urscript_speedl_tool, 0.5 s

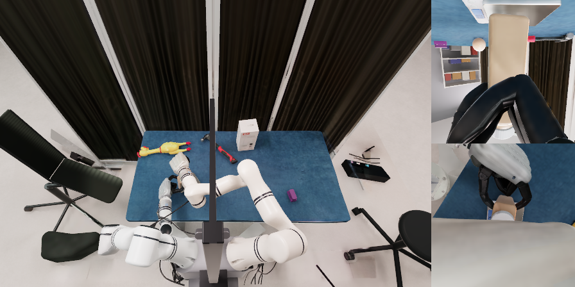R -152 1012 546, -11 99 -6, -61 -2 79, 80, tips -35 81 129, -46 147 136, -39 76 79, -52 77 65, -65 78 52. L -170 1127 536, 82 19 54, -55 -1 83, 40, tips 20 92 120, 42 125 141, 35 76 81, 48 79 68, 64 75 59. Camera 1246, 1 82 57, 100 -1 0

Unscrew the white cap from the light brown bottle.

speedl(in_tool([0.000, -0.001, 0.000, 0.00, 0.00, 0.00]), a=5) # right
rq_move(70) # right
set_thumb([0.000, 0.000, 0.000]) # right
set_index([0.000, 0.000, 0.000]) # right
set_middle([0.000, 0.000, 0.000]) # right
set_ring([0.000, 0.000, 0.000]) # right
set_little([0.000, 0.000, 0.000]) # right
speedl(in_tool([0.000, 0.001, 0.000, 0.00, 0.00, 0.00]), a=5) # left
rq_move(255) # left
set_thumb([0.000, 0.000, 0.000]) # left
set_index([0.000, 0.000, 0.000]) # left
set_middle([0.000, 0.000, 0.000]) # left
set_ring([0.000, 0.000, 0.000]) # left
set_little([0.000, 0.000, 0.000]) # left
